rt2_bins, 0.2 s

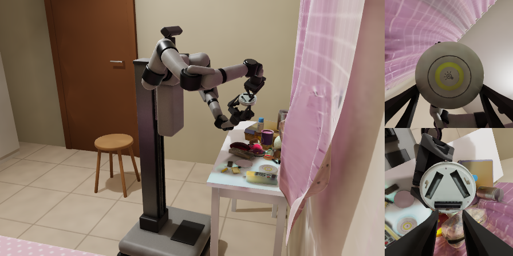R 447 78 341, -17 48 -86, 35 85 40, 35. L 403 88 295, 39 -17 91, -72 56 41, 88. Base. Camera 731 -1480 728, -34 87 -34, 93 36 0

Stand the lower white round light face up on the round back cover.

0 127 128 125 126 129 128 206 128 128 128 128 128 128 57 128 128 128
